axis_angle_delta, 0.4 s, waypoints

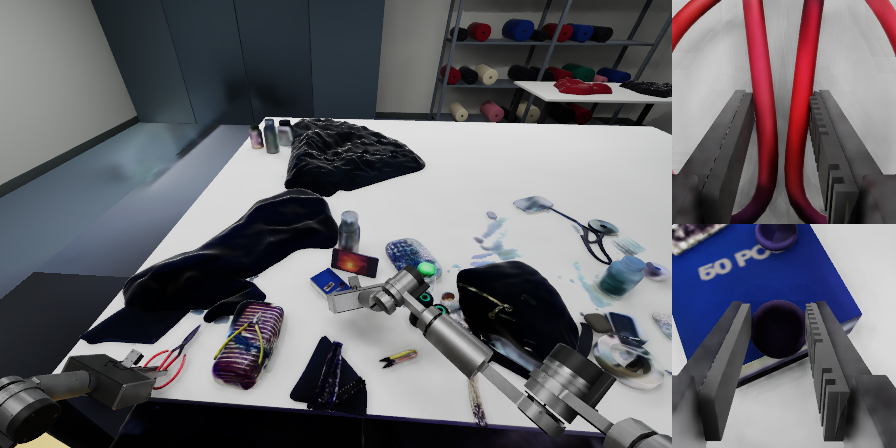R 706 -34 61, 65 20 -73, 27 -96 -2, 21. L 489 444 31, 52 -20 -83, -36 -93 0, 20. Base. Camera 140 -1 763, 79 0 -61, 1 -100 0

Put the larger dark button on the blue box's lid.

right position: 1.1 1.3 0.6; rotation: -0.19 -0.70 0.69 3.6; gripper: 0.9
left position: 0.0 0.0 0.0; rotation: -0.32 0.92 -0.23 0.1; gripper: 0.0
base: 0.0 0.0 0.0
